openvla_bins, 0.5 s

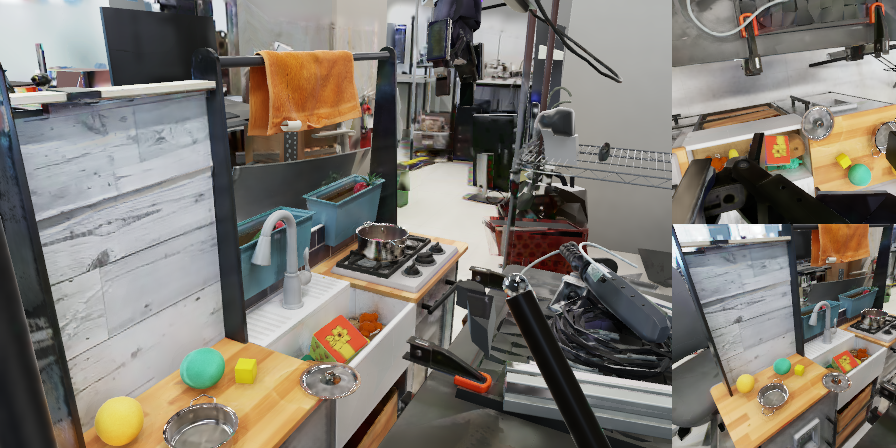R 184 -186 814, -2 100 3, -59 1 -81, 88. Camera 638, 0 -95 -32

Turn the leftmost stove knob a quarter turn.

128 154 170 128 147 148 254
